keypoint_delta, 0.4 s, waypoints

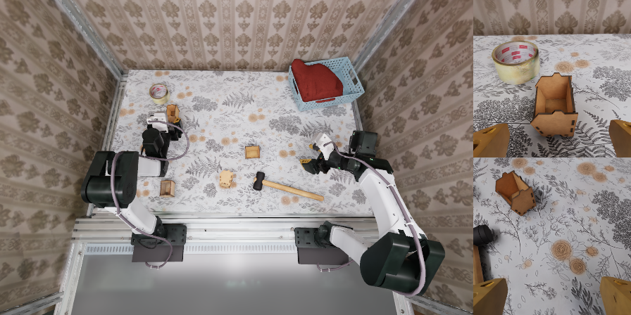R 265 708 262, -62 66 43, 59 2 81, 65. L -282 764 431, -1 29 96, 100 -2 2, 73. Camera 850, 1 94 33, 100 -1 0

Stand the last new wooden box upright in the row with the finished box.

R500500500500500500500500500 L595458523557581424552605457
